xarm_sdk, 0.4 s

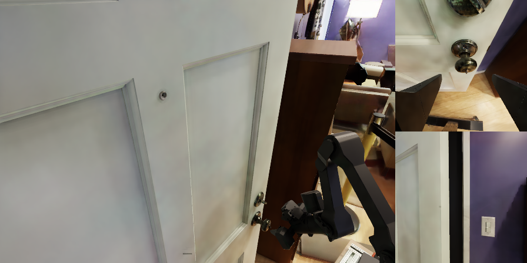R 312 -98 -138, 73 0 -68, 0 -100 0, 78. Camera 115 494 609, 62 -60 -50, -71 -71 -4
arm.set_servo_cartesian([311.8, -97.6, -137.7, 179.8, -47.1, 0.2])
arm.set_gripper_position(770)

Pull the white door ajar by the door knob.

arm.set_servo_cartesian([309.4, -98.8, -135.6, 180.2, -46.9, -0.2])
arm.set_gripper_position(789)
